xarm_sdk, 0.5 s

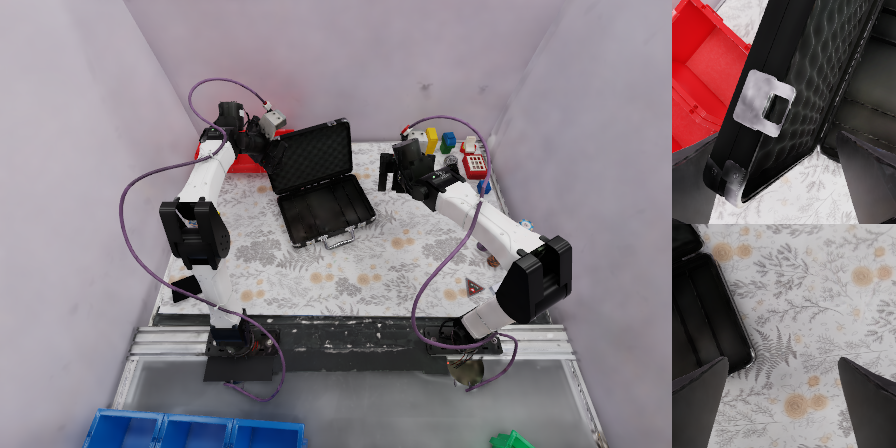R 403 -149 201, 79 -2 -61, -4 -100 -2, 89. L 524 237 192, 59 -47 -66, -72 -68 -16, 87. Camera -125 23 849, 51 2 -86, 0 -100 -3
right.set_servo_cartesian([402.8, -148.9, 200.7, -178.0, -52.2, -3.8])
right.set_gripper_position(834)
left.set_servo_cartesian([524.0, 236.5, 192.0, -166.2, -47.4, -56.8])
left.set_gripper_position(816)

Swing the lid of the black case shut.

right.set_servo_cartesian([374.9, -140.0, 184.0, -186.8, -50.4, 18.5])
right.set_gripper_position(735)
left.set_servo_cartesian([462.5, 220.5, 209.4, -147.2, -46.1, -79.0])
left.set_gripper_position(585)
